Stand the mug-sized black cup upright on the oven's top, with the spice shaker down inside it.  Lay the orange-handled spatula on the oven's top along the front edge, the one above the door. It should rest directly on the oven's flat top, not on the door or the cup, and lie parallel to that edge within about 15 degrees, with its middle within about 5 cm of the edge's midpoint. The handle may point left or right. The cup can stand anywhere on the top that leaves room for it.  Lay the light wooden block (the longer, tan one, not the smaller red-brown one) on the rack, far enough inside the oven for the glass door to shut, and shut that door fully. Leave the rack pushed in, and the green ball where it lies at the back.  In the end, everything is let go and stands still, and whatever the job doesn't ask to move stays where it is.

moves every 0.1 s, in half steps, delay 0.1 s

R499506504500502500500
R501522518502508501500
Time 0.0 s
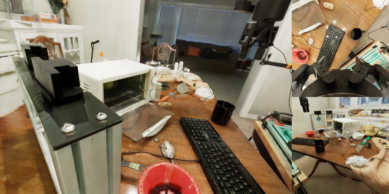C526 R586516369503600500588498548085

R505548538507516502500
R513572555509524501500
R520592565511530503500
R530606570513536502500
R543614571516540504500
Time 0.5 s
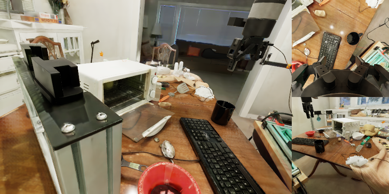C526 R588529380501600506594497533085

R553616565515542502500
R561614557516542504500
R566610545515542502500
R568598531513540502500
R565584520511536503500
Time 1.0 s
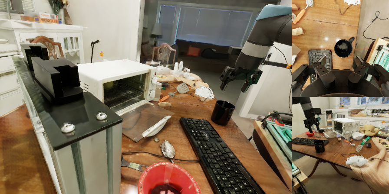C526 R601554393502598519600498500085

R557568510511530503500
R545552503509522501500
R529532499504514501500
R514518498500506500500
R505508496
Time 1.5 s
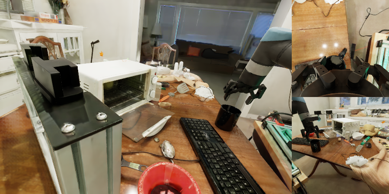C526 R611566396504597526598500481085

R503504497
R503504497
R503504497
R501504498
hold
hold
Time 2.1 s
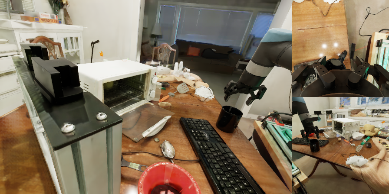C526 R611567396505597525598500481085

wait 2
R501500470
R505500421
R508502403
R507502439
R502502480
hold
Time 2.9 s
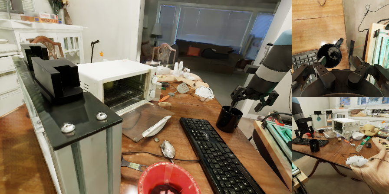C526 R612567383505597525598500481085

hold
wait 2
R501510502500500500460
R502520506500500500460
R502524508500500500460
R502522508500500500468
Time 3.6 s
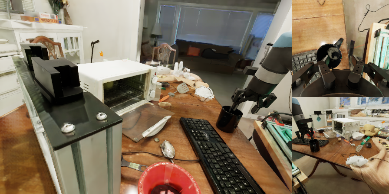C526 R613569383505597525598500481059

R502520506500500500483
R500520506500500500493
R499518504
R501514504
R501510504
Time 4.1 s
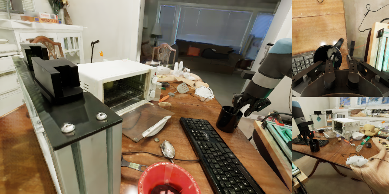C526 R613574384505597525598500481035

R501510504
R499506502500500500465
R500504500500500500465
R501500502500500500467
R501500502500500500483
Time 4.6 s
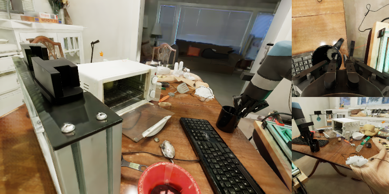C526 R613575385505597525598500481012

R501500502500500500493
R498500501500500500493
R498500501500500500493
hold
hold
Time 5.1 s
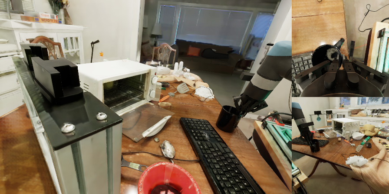C526 R613575385505597525598500481007

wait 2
R500488500
R500476500
R500466500
R499472502
R499484502
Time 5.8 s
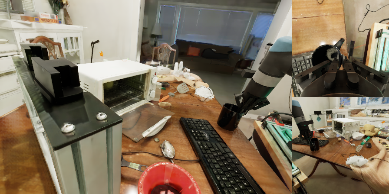C526 R613572384505597525598499481007

R499494502
hold
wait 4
R477476507500490500493
R422428518500468500493
R372386518500448500493
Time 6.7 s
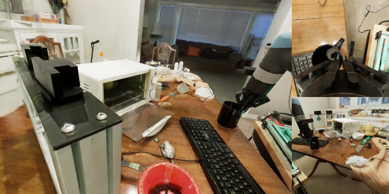C526 R610568385504597525599500485007

R379394508500450500493
R435444499500472500493
R482486497500492500493
hold
hold
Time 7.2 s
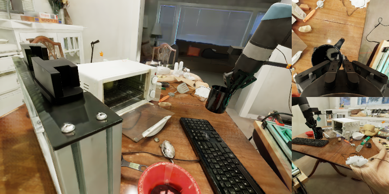C526 R593552387498597526600500510007

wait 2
R497498503
R486490510
R473474521500496500493
R456460532
R440448543500492500493
R422440553500492500493
R410434561500490500493
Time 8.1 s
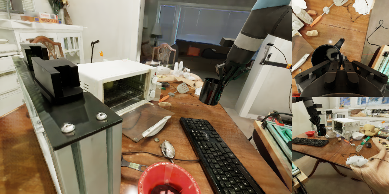C526 R584545394497597526599500513007

R395428566500490500493
R385428569500488500493
R372428568500488500493
R364432567500486500493
R355436565500486500493
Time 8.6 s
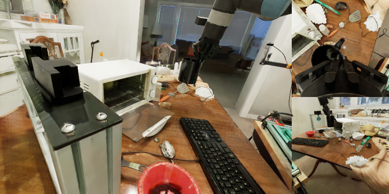C526 R562530407495597526598500521007

R349444561500486500493
R346452556500486500493
R343462546500486500493
R345470539499486498493
R348480530498486499493
